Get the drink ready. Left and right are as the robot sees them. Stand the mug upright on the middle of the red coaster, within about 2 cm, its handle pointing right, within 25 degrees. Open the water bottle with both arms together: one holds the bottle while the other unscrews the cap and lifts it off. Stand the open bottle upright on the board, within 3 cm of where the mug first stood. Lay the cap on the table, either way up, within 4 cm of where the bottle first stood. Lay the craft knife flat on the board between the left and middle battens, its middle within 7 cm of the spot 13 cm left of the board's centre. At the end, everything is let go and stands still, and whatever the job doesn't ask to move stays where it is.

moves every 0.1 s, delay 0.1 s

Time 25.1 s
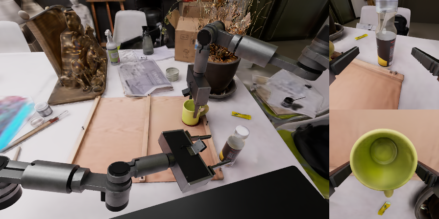C545 R536628373499600500488500599087e596553338 L549615316586534538540501408092e410590286 E485545

hold
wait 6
R500488500 L507502503500499500500
R500477501 L515505506
R503458495500506500500 L523509508
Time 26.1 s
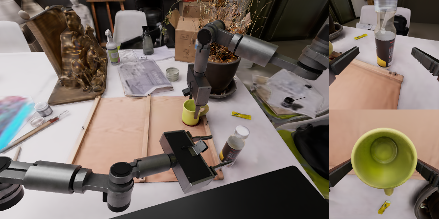C545 R536626373500600500488500599091e596551337 L551615316586534538540501408092e413590285 E485545

R507444487500511500500 L528510510
R515446473500523500500 L529510510
R523455461500534500500 L528510510
R527461455500537500500 L520507508
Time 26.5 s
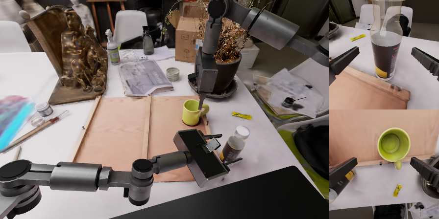C545 R540606364500600499516501599091e602541336 L562620321586534538540501409092e423592284 E485545

R527463453501538500500 L514504505
R529471450501538500490 L507502502499500500460
R531479448500538500490 L502500499499500500460
R532489446500538500484 L500500500500500500460
